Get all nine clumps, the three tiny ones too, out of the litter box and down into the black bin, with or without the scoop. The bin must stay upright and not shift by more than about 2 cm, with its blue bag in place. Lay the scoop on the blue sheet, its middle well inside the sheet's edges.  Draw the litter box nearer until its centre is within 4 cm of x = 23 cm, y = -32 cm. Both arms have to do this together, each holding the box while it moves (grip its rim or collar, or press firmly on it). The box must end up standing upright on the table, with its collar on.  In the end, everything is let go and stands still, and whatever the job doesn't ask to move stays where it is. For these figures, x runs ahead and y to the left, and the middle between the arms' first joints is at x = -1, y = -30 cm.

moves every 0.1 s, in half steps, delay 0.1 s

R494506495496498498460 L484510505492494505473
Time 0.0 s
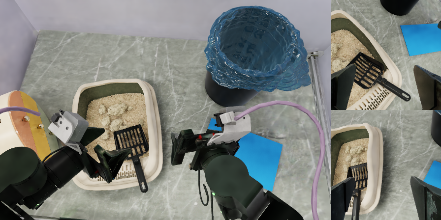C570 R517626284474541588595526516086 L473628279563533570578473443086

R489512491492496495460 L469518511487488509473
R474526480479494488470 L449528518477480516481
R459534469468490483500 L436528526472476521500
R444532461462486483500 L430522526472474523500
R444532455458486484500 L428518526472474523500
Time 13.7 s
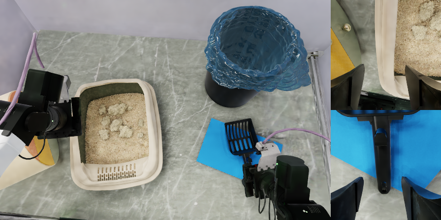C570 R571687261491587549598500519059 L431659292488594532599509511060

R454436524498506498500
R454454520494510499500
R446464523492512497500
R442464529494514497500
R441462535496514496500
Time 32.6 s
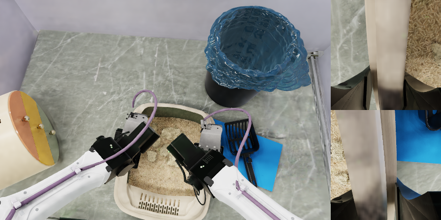C570 R537683267530590531595474484033 L469684278489592538596520480031

R492504501 L474510500499490512490
R492504501 L474510500499490510490
R492504501 L474510500499490510490
R492504501 L474510500499490510490
R492504501 L474510500499490510490
R492504501 L474510500499490510490
R492502501500500502528 L474510500499490512529
R492502501500500502528 L474510500499490512529
R494502501500500502526 L474510500499490510528
R485494511507502507500 L478502502503488506500
R481490516511504511500 L480502502502486504500
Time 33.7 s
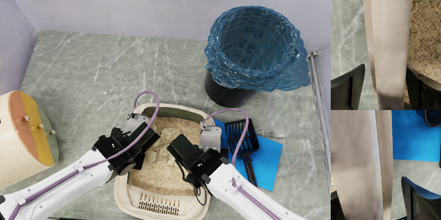C570 R539685265533590527594470486059 L468685278487592537595522478059

R481490516511504511500 L484502501502488504500
R483492516509504511500 L484502499502490504500
R485492513509504509500 L486502501502490504500
R485492511509504509500 L486502501502492504500
R485468509507502511500 L488492501502492502500
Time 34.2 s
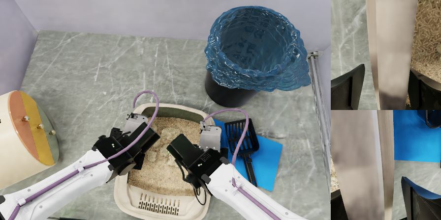C570 R538685266532590528595471485059 L468685278486592538595522480059

R487446509507502513500 L488482501500492500500
R483402510506502520500 L496436500499492494500
R477366510504500526500 L502392500499492486500
R475342508500500528500 L517346507500492476500
R480336500498498526500 L527318508501492466500
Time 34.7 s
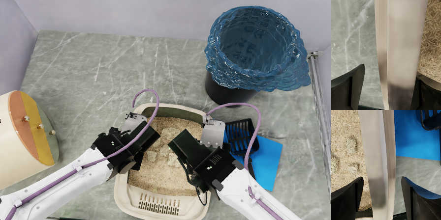C570 R534671270521591536597484482059 L467680278484592535595524480059

R495392486491496515500 L518360498499492470500
R479420484499494506500 L499376484497496470500
R463436487506494499500 L480388474497500470500
R448440499516494499500 L462384477509504465500
R439446509522496498500 L454378484522510458500
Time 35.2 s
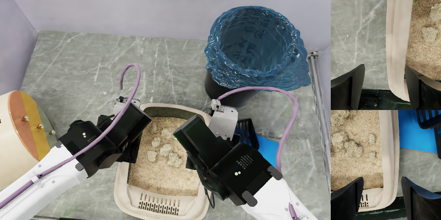C570 R528649271510591541598498482059 L468658279495593537598513482059

R457474510517500492500 L457398486525512460500
R463484513515504489500 L452420482525516464500
R461482517517504490500 L457436488525520464500
R461478517519504492500 L465446493523520466500
R458474520521502492500 L466430497531522463500
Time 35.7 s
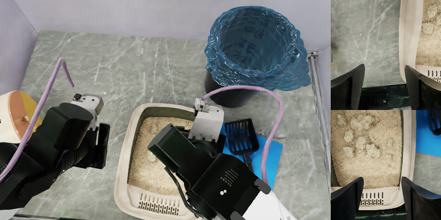C570 R518641272508585552599501484059 L455642276511587549598498480059

R456472520523504492500 L470420499535524461500
R458476522521502492500 L476428498533524463500
R473486516513502493500 L474424496537528463500
R491498513507504491500 L480426498537530463500
R497502510505504492500 L482428498535530465500
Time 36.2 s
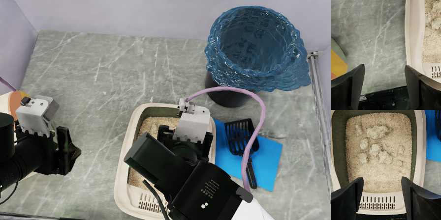C570 R511637274508579561599503485059 L442633275526576560596487476059

R499504508503502492500 L502438498532530471500
R497504506501502492500 L512442497530532475500
R497504506501500492500 L514444495528530477500
R496504504501500494500 L507442493528526477500
R498504502 L505442492526522480500
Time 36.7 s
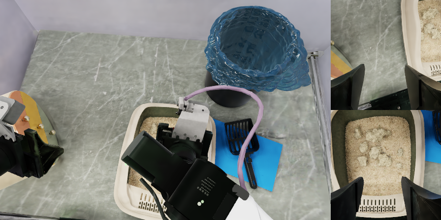C570 R511637275510578562599501483059 L435627276537566565592479468059

L513442491526522480500
L515442491525522482500
L515440493527520484500
L513438493525518484500
L513442493525518484500
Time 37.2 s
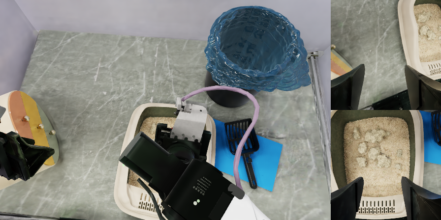C570 R511637275511577563599499483059 L432625275544560567590475464059

L516446495523516486500
L520452496519516488500
L524456496517514490500
L522458498517512490500
L522460498517512490500
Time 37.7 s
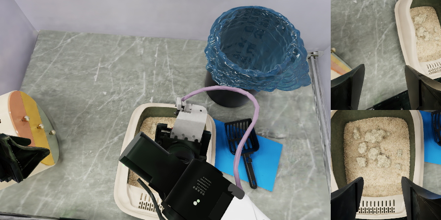C570 R511637275511577563599499483059 L431623275547557568588474461059

L522460498517512490500
L518462498515510493500
L514468497514508495500
L510478497510506495500
L506490499506504497500
